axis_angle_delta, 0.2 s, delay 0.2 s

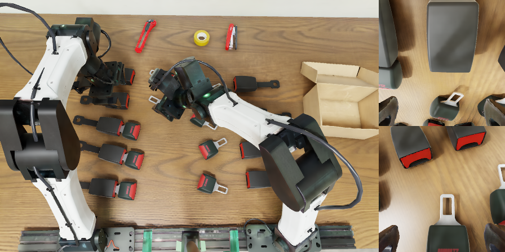R 395 82 74, 32 62 -72, 89 -46 0, 71. L 405 204 86, -5 -28 -96, 99 -10 -2, 76. Camera 60 28 788, 33 -4 -94, -2 -100 3

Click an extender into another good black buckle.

right position: -0.4 -2.1 0.1; rotation: -0.40 0.41 -0.82 2.4; gripper: 7.2
left position: 0.9 2.6 -0.2; rotation: 0.96 -0.22 0.19 6.9; gripper: 7.6
